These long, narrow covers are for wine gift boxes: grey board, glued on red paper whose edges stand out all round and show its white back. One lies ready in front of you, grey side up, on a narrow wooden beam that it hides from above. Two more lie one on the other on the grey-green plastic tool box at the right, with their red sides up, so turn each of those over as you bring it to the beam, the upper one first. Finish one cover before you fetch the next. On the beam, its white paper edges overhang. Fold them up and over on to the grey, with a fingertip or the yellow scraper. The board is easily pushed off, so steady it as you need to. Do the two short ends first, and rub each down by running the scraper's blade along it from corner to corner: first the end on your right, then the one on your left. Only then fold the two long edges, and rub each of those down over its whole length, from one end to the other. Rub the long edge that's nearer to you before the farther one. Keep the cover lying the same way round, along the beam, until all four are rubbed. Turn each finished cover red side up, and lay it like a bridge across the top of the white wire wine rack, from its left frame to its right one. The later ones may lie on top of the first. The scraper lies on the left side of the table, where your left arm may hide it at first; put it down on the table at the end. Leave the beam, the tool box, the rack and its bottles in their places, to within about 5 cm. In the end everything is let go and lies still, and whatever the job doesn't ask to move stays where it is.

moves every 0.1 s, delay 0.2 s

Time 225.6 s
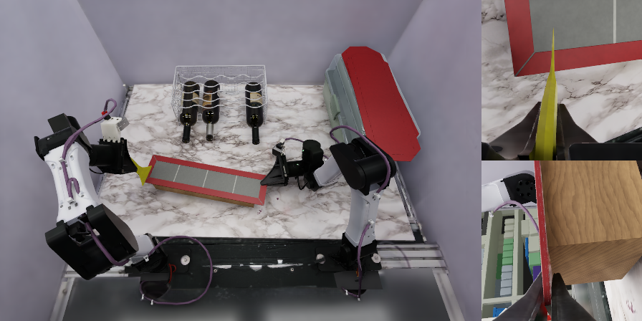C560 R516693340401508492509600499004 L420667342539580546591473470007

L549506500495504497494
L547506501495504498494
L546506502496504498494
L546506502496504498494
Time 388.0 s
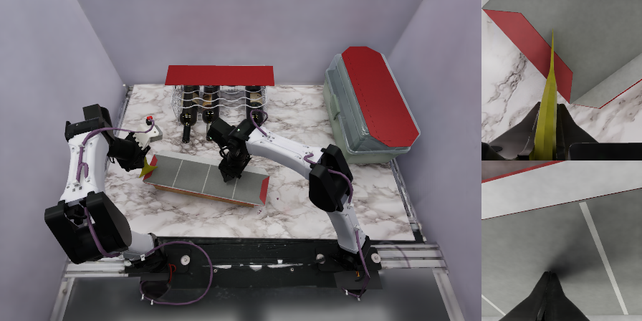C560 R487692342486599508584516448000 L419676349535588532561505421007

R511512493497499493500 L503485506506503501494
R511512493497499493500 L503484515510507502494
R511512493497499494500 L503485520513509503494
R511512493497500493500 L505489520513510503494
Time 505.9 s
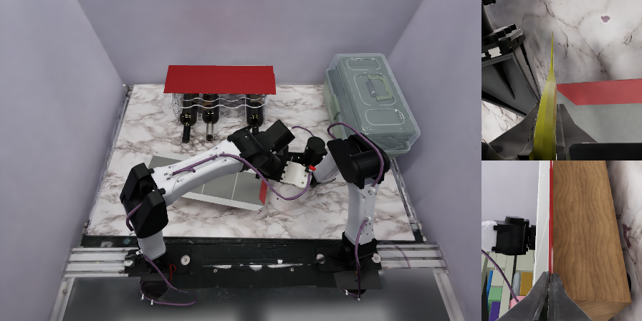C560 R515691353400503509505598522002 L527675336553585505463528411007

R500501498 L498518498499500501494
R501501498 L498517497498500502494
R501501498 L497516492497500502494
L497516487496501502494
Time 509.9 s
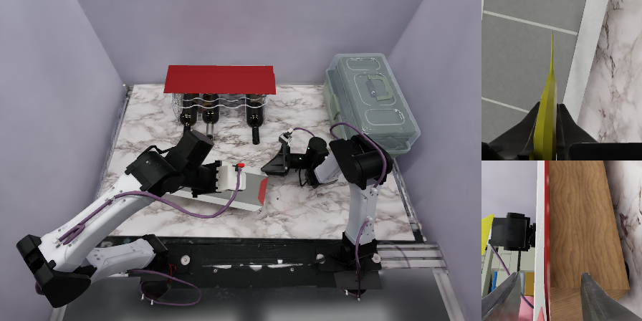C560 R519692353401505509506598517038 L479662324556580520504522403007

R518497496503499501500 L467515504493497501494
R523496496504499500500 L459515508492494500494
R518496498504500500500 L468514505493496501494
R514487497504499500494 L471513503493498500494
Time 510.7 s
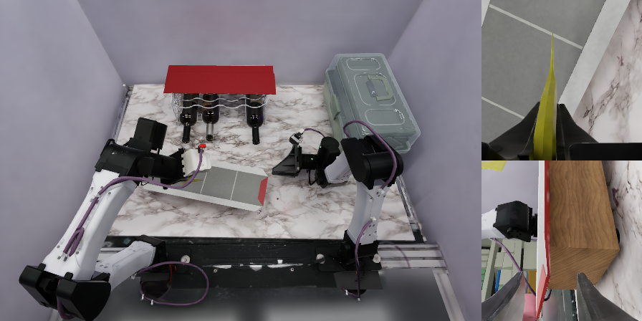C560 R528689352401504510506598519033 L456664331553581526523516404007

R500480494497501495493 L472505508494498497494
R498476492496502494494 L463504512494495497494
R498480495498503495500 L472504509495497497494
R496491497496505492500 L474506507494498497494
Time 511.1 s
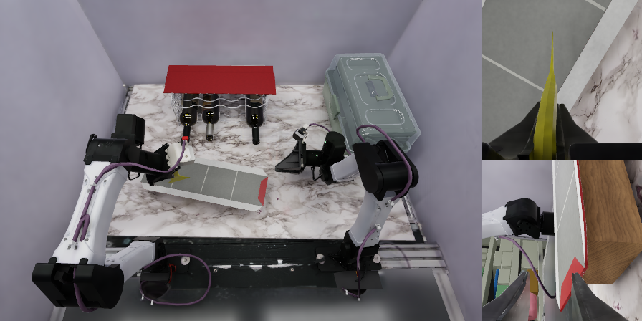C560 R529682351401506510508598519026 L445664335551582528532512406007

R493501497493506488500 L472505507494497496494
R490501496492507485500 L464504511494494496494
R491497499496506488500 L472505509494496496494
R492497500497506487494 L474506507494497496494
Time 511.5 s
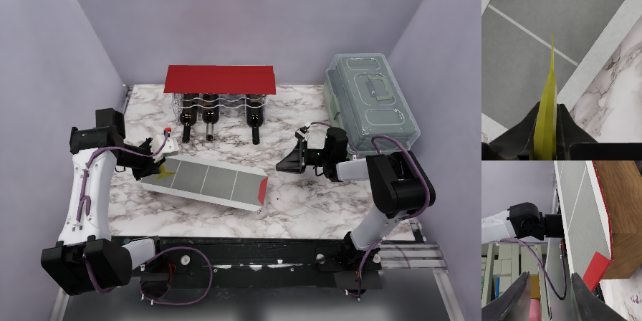C560 R528680349402515513516598512026 L434664339549582529539509408007

R492500500495507486494 L473505508494496495494
R491500498494508484500 L464504511494493494494
R493496499497506488500 L472506507494494495494
R493496499497506487500 L473507507494495495494
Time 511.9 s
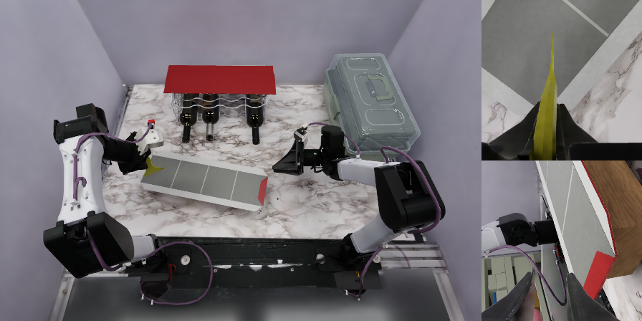C560 R525680348405527516528596505020 L424664343547582531546507412007

R493497500496507486500 L473506507494495494494
R491496499495507484500 L464505510494492494494
R493494499498506488500 L471507507494493494494
R494494499497507485495 L473512506494494494494
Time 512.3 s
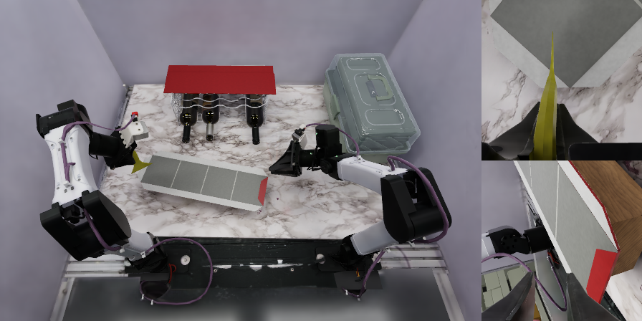C560 R523680346410539519540592497020 L413664348545583533553505416007

R493496498495509483495 L474513506494494493494
R492494498495508484500 L475512506494494494494
R491492497494509483500 L480516504495495494494
R492493497492511480500 L490518500495497494494
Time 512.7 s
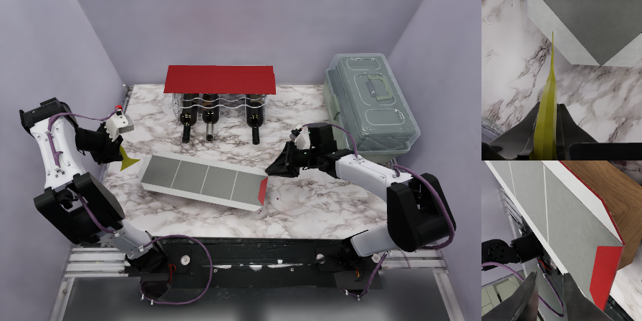C560 R520680345417552520552585491016 L403666351544583535560502420007

R491493495490513477494 L496514499496499495494
R490493494490514475494 L498512499497499495494
R493497493489515474494 L499511499497500496494
R495501493487516473500 L499510499498500496494
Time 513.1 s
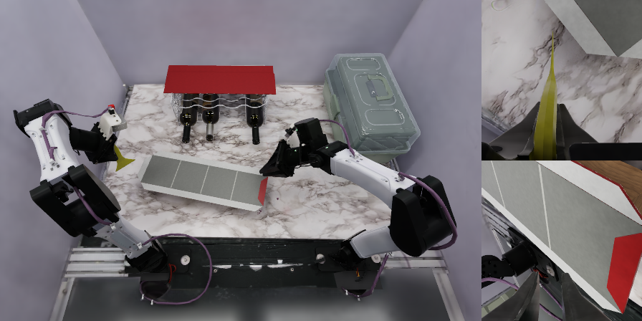C560 R515677343429568521565574482011 L401668351544583534562499421007

R496506493486516472500 L499510499498500496494
R497507492486516471500 L499510499498500496494
R498506490486516471500 L500510498498500496494
R499504490487516471500 L501507498498500497494
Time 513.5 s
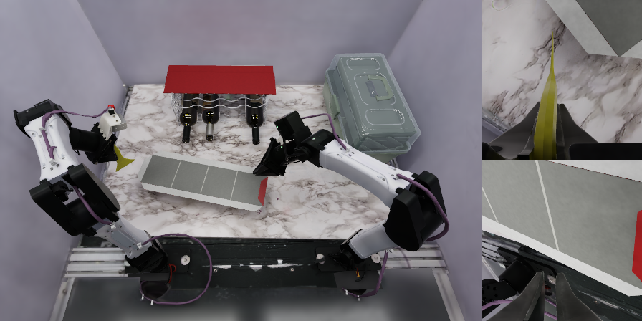C560 R509675341448583519577555467008 L400669352545583534562498422007

R500504489487516471500 L502504498
R500504489488515471500 L503503498
R494511491490512474491 L503502498
R487518493492509477491 L502502498
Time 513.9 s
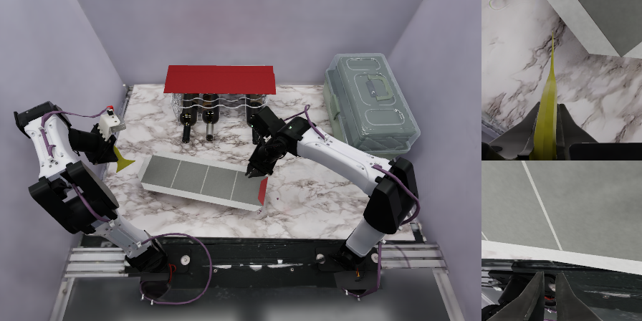C560 R504675339470595513582532453008 L400670352546582533562497422007

R482525497494505483500
R478528501497502488500
R479524503499501492500
R481517505501500494500
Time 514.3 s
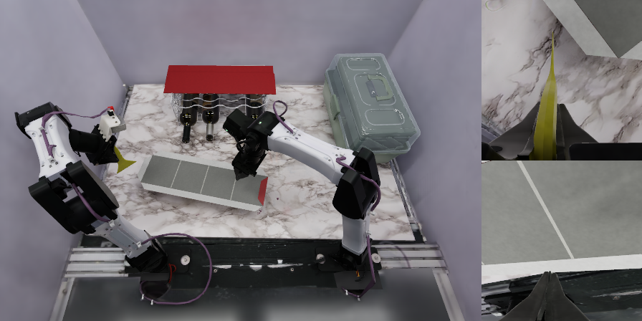C560 R495682338485599505584516448000 L400670351547582533562496422007

R483512505502500496500
R491507503502500496500
R498510501502500496500
R502512501502501496500
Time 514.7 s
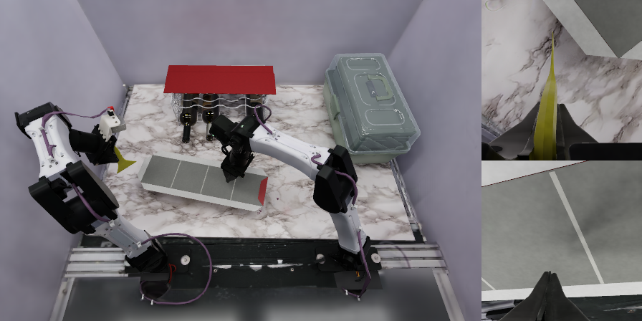C560 R488687340486599504585514449000 L400670351547582533562496422007

R502512501502501496500
R503515500502501496500
R505517499502500496500
R505518499502500495500
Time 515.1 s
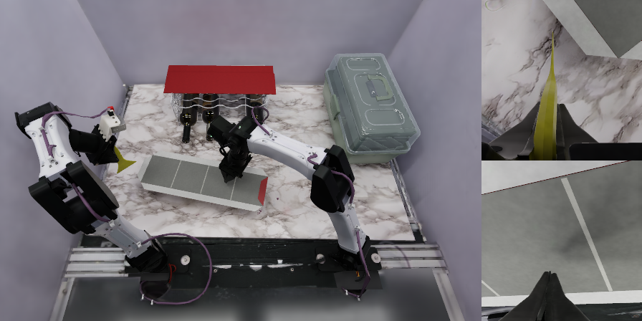C560 R488689340486599505585515449000 L400670351547582533562496422007

R506516499501500495500
R505513500501500494500
R507515499501500493500
R508514498501500493500
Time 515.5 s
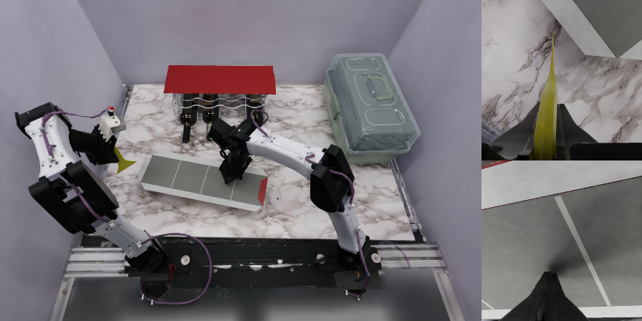C560 R488691340486599505585514449000 L400670351547582532562496422007

R507512498501500493500
R508512498501500493500
R508512498501500493500
R507512498501500493500
R508512498501500493500
R507512498501500493500
R507512498501500493500
R507512498501500493500
R507512498501500493500
R507512498501500493500
R507512498501500493500
R507512498501500493500
R508512498501500493500 L498515501500501499494
R507512498501500493500 L496530503
R507512498501500493500 L495528504
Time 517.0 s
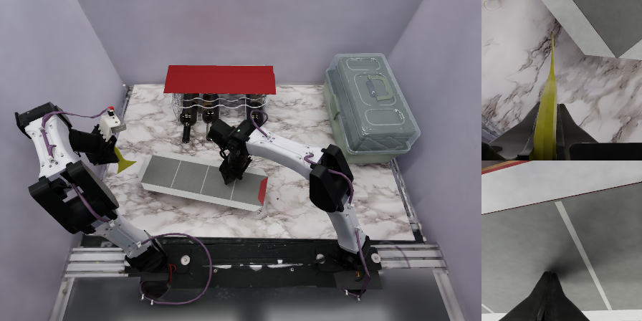C560 R488692340487599505585514449000 L400671351547582532562495422007

R508512498501500493500 L493530508503501501494
R507512498501500493500 L492529510506501503494
R507512498501500494500 L497531508505502503494
R507512498501500494500 L500532508503503504494
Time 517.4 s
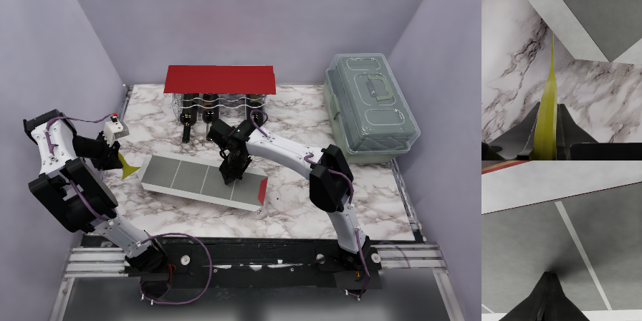C560 R488692340487599505585514449000 L401677349550581531563490423007

R507512498501500494500 L506529509502504504494
R507512498501500494500 L512527507500504503494
R507512498501500494500 L515515503498503502494
R507512498501500494500 L506496505502500504494
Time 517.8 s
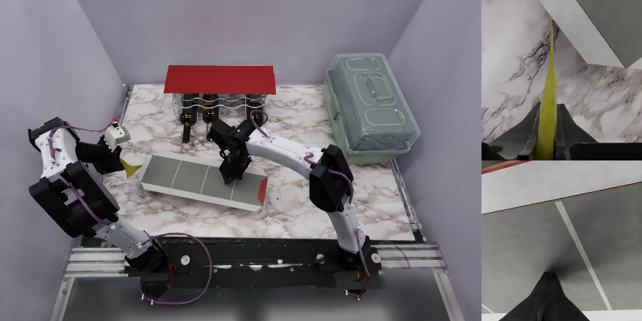C560 R488692340487599505585514449000 L403685349551580532561492421007

R507512498501500494500 L503483504502499504494
R507511498500500494500 L504475502502499505494
R507511498500500494500 L504469501503499505494
R507511498500500494500 L504464501503499506494
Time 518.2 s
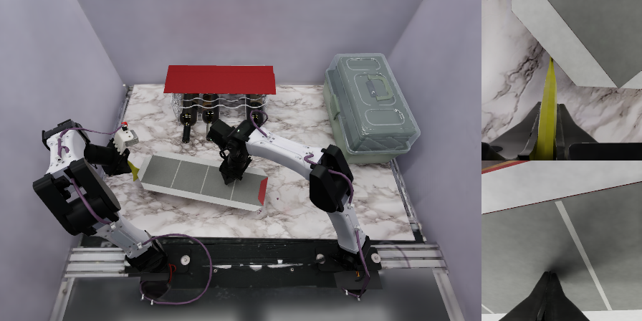C560 R488692340487599505585514449000 L405686350549581531561493421007

R507511498500500494500 L504466500503499506494
R507511498500500494500 L503470500503499506494
R507512498500500494500 L506476499503499508494
R507511498500500494500 L512477499503499508494
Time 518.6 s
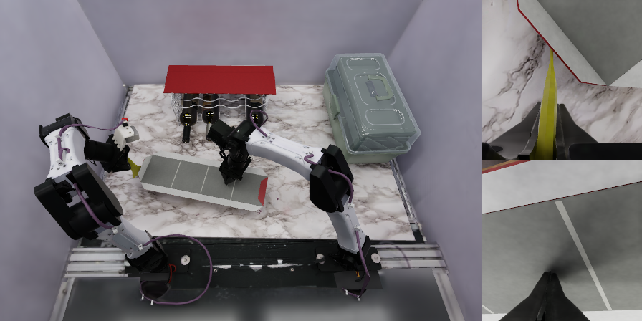C560 R488692340487599505585514449000 L406680350547583532561496421007

R507511498500500494500 L518479498504499508494
R507511498500500494500 L524482496504499507494
R507511498500500494500 L528488494503499504494
R507511498500500494500 L531492494502499501494
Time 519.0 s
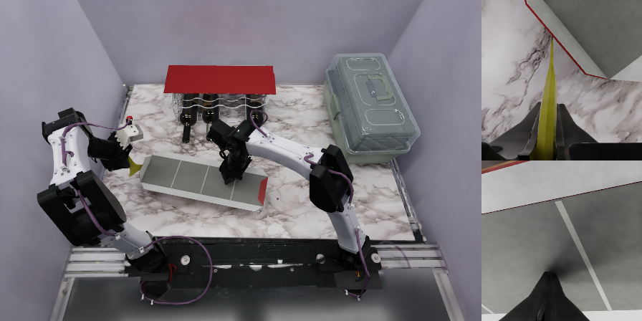C560 R488692340487599505585514449000 L407677350538587533561504421007

R507511498500500494500 L529498494
R507511498500500494500 L520501497501497500494
R507511498500500494500 L512500500502497501494
R507511498500500494500 L510501500502497501494
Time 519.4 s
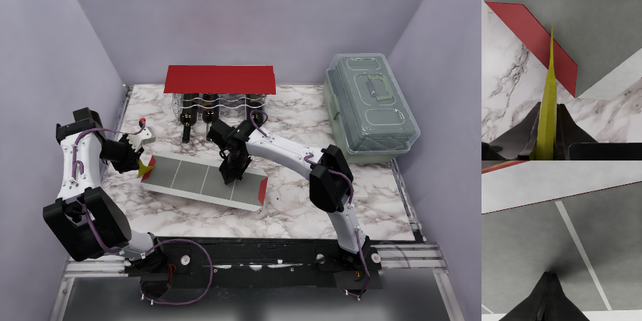C560 R488692340487599505585514449000 L416676348538587533559504420007

R507511498500500494500 L506498501
R507511498500500494500 L504494500
R507511498500500494500 L504489505502500500494
R507511498500500494500 L503483509504502501494
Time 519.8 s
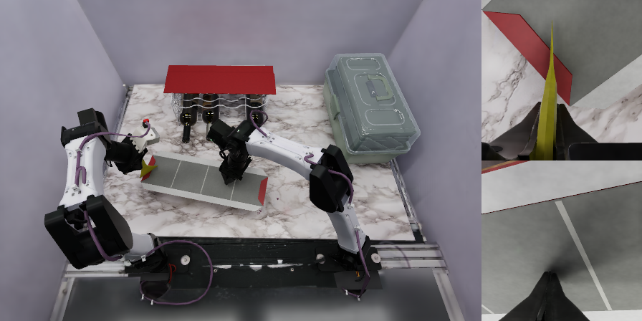C560 R488692340487599505585514449000 L418676348537586535560506421007

R507511498500500494500 L504482518509505502494
R507511498500500494500 L502482526513507503494
R507511498500500494500 L501485529514508503494
R507511498500500494500 L499486531516508503494
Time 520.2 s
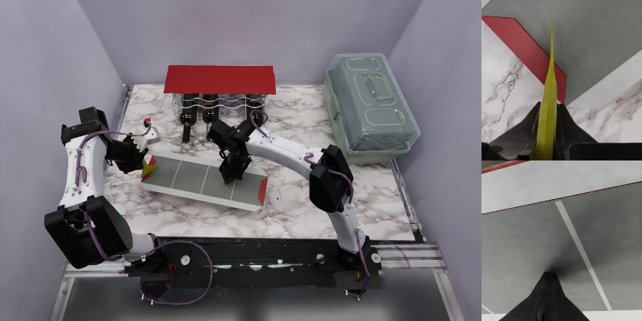C560 R488692340487599505585514449000 L420675348538586534559506419007

R507511498500500494500 L498487532516508504494
R507511498500500494500 L498486531516508504494
R507511498500500494500 L499487529515508504494
R507511498500500494500 L499488528514507504494
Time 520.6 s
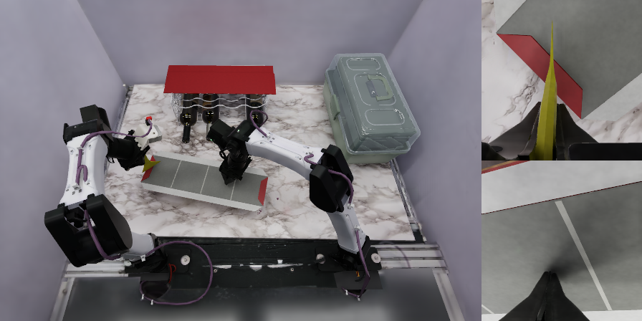C560 R488692340487599505585514449000 L420674352539584538554512417007

R507511498500500494500 L499489527514507504494
R507511498500500494500 L499489526514507503494
R507511498500500494500 L499490523513506503494
R507511498500500494500 L500491519511505502494
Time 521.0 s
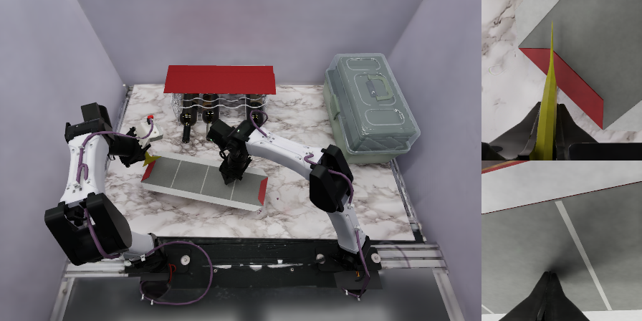C560 R488692340487599505585514449000 L420674356539582542550519416007

R507511498500500494500 L499492516509503502494
R507511498500500494500 L500493514507503502494
R507511498500500494500 L500494512506502502494
R507511498500500494500 L500494511506502502494
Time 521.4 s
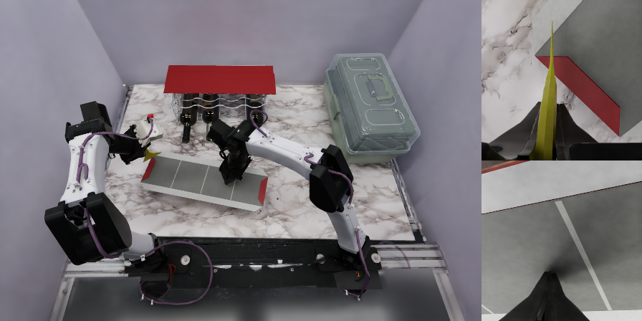C560 R488692340487599505585514449000 L420673358540581544549522416007

R507511498500500494500 L500494510506502501494
R507511498500500494500 L499495507504501501494
R507511498500500494500 L499496504
R507511498500500494500 L499498502
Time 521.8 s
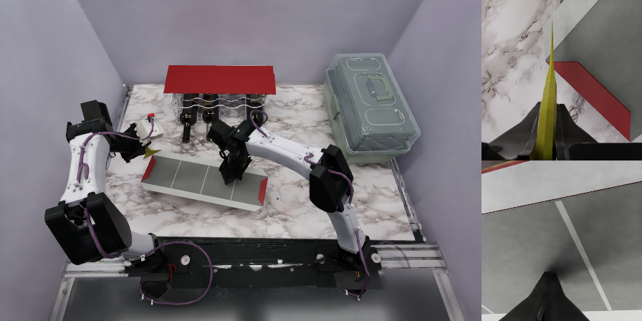C560 R488692340487599505585514449000 L420672360540579547547526416007

R507511498500500494500 L500498501
R507511498500500494500
R507511498500500494500
R507511498500500494500
R507511498500500494500 L500500500497498506494
R507511498500500494500 L499501500494496512494
R507511498500500494500 L498505500494496512494
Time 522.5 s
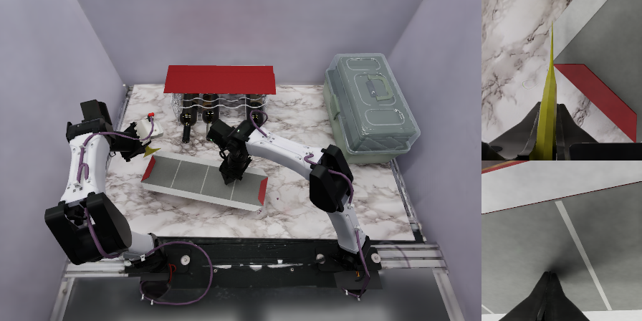C560 R488692340487599505585514449000 L420672361540579547546527416007

R507511498500500494500 L492508499495494509494
R507511498500500494500 L487513498496493506494
R507511498500500494500 L488517498497493504494
R507511498500500494500 L490522495495494503494
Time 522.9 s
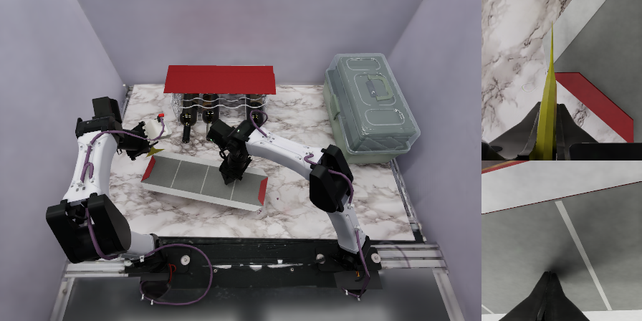C560 R488692340487599505585514449000 L423673361535583544542529414007

R507511498500500494500 L491525492493494503494
R507511498500500494500 L491522491493494503494
R507511498500500494500 L491519491493494503494
R507511498500500494500 L489516487493494502494
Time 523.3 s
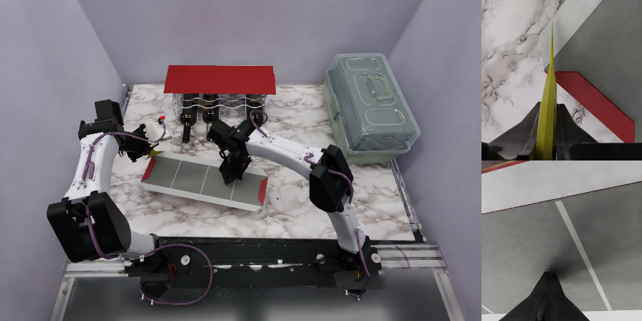C560 R488692340487599505585514449000 L422677361533584543543527414007

R507511498500500494500 L489517481492493502494
R507511498500500494500 L487517470492494503494
R507511498500500494500 L486517460491494503494
R507511498500500494500 L484516450491494502494
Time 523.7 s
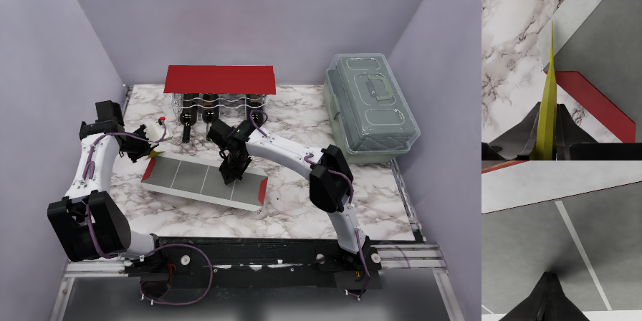C560 R488692340487599505585514449000 L422677361533583544543528414007

R507511498500500494500 L485515445490494502494
R507511498500500494500 L488514443489496501494
R507511498500500494500 L491514443489497501494
R507511498500500494500 L492513444490498500494
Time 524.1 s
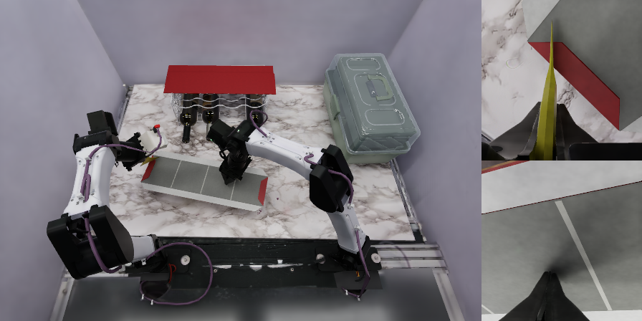C560 R488692340487599505585514449000 L418677352530583547546530417007

R507511498500500494500 L493513445490499500494
R507511498500500494500 L496512450490499499494
R507511498500500494500 L499512456491500498494
R507511498500500494500 L501512463491500498494
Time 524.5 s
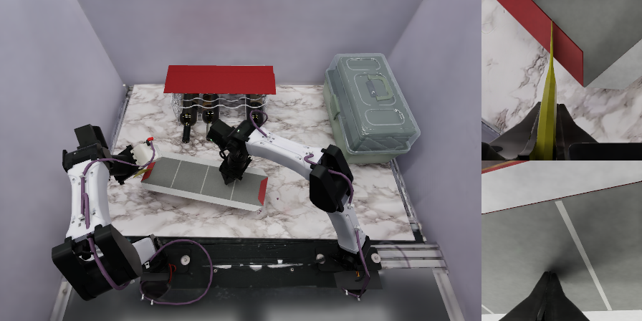C560 R488692340487599505585514449000 L414677341527585546547530417007

R507511498500500494500 L502512467492500498494
R507511498500500494500 L504510473493500498494
R507511498500500494500 L504508477494500497494
R507511498500500494500 L504498482496501497494
